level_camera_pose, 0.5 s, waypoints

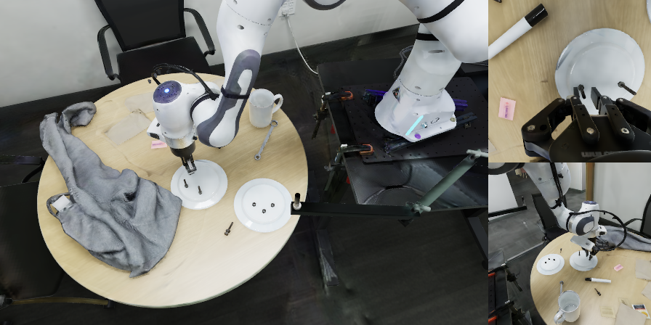R -180 871 528, 0 100 0, 41 0 -91, 27. Camera 925, 0 85 53, 100 0 0
R455718382500600500541500409027

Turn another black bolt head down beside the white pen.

R455717382501600500542500409028
